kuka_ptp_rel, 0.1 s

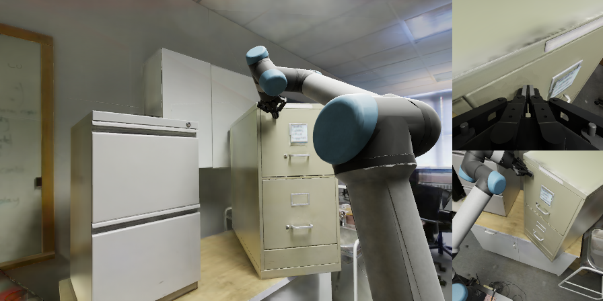R joints -200 -76 45 -103 -125 29, 608 -224 717, 36 -73 -58, -90 -44 0, 1. Camera -27 518 539, 80 -59 3, -59 -80 -2

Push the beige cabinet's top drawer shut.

PTP_REL {A1 0.26, A2 -0.03, A3 -0.43, A4 0.63, A5 -0.19, A6 0.22}
GRIP(0.4)
